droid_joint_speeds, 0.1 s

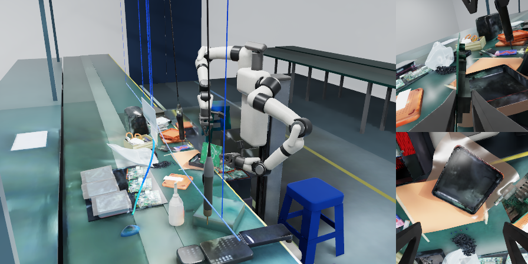R joints -82 53 -98 -131 -26 0 -63, 253 -55 190, 0 0 -100, 26 96 0, 89. L joints 30 76 -31 -118 -7 -52 13, 223 106 100, 60 -80 6, -76 -59 -26, 16. Camera 917 1635 848, -32 -88 -34, -94 34 0

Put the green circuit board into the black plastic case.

[0.00, 0.00, 0.00, 0.00, 0.00, 0.00, 0.00, 0.00, 0.77, 0.13, 1.11, -0.94, -1.12, 1.17, 0.09, 1.00]
